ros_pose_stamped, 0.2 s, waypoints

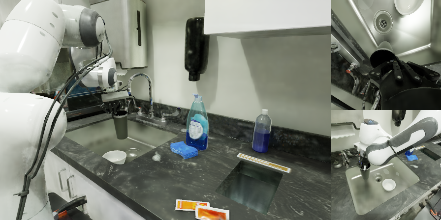R 621 416 52, 15 14 -98, -86 51 -6, 6. Camera -107 -454 405, 79 54 -28, 56 -83 -1
pose: {position: {x: 0.6207, y: 0.4159, z: 0.0525}, orientation: {x: -0.496, y: 0.862, z: 0.023, w: 0.102}}
gripper: {position: 0.0058}

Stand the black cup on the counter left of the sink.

pose: {position: {x: 0.5823, y: 0.4507, z: 0.1118}, orientation: {x: -0.560, y: 0.824, z: 0.010, w: 0.087}}
gripper: {position: 0.0003}
